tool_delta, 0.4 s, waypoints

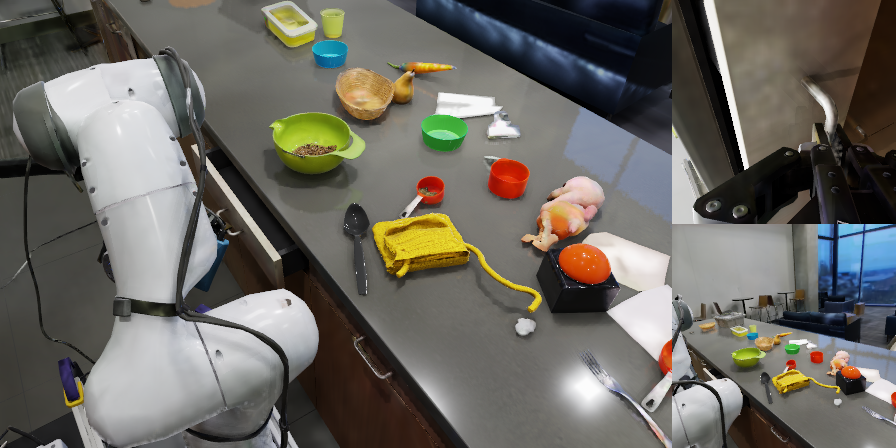R -273 881 898, 42 45 79, -44 86 -26, 9. Camera 786, 0 69 72, 100 0 0

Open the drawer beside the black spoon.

R445574388478498509492
